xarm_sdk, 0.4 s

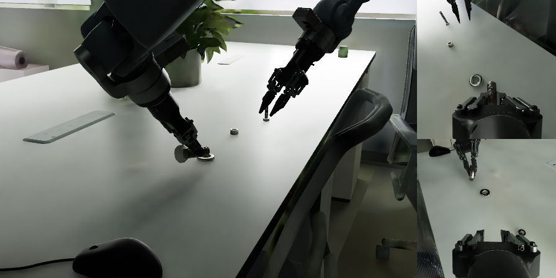R 398 -120 70, 35 61 -71, 86 -50 0, 33. L 465 138 45, -17 -62 -77, -82 52 -24, 19. Camera 101 953 355, 36 -88 -31, -92 -38 0
right.set_servo_cartesian([397.6, -119.8, 70.1, -179.6, -45.1, 59.6])
right.set_gripper_position(270)
left.set_servo_cartesian([464.7, 138.3, 45.1, -162.3, -36.5, -133.4])
left.set_gripper_position(159)

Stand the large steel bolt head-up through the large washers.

right.set_servo_cartesian([397.6, -119.9, 70.1, -179.7, -45.2, 59.7])
right.set_gripper_position(273)
left.set_servo_cartesian([467.5, 105.9, 62.5, -145.3, -26.0, -145.4])
left.set_gripper_position(0)
